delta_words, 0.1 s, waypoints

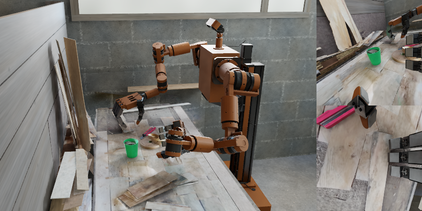R -165 793 1851, 33 94 4, 83 -27 -48, 63, tips -132 -47 136, -163 -118 130, -141 -147 129, -118 -174 116. L 6 741 1407, -93 35 -11, -21 -29 93, 121, tips -132 37 143, -216 178 107, -191 209 105, -161 232 94. Camera 851, 0 34 94, 100 0 0

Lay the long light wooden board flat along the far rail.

R left 17 down 5 away 44 tipaway 0 close 1t499501500i500500499r500499501 L right 0 tipaway 0t500500500i501500500m501499501r501500501
